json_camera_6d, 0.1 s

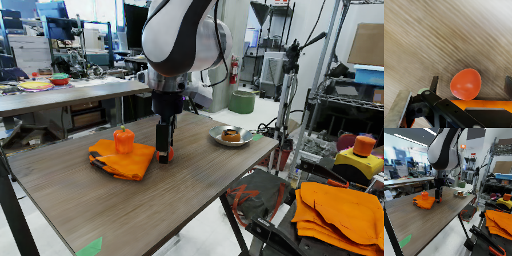R -65 66 576, -6 93 37, -4 37 -93, 87. Camera 300, 6 -93 -37
{"arm": {"position": [-0.065, 0.066, 0.576], "rotation": [0.997, 0.072, -0.015, -0.041, 0.372, -0.927], "gripper": 0.087}}

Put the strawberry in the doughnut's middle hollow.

{"arm": {"position": [-0.065, 0.066, 0.576], "rotation": [0.997, 0.072, -0.015, -0.041, 0.372, -0.927], "gripper": 0.083}}
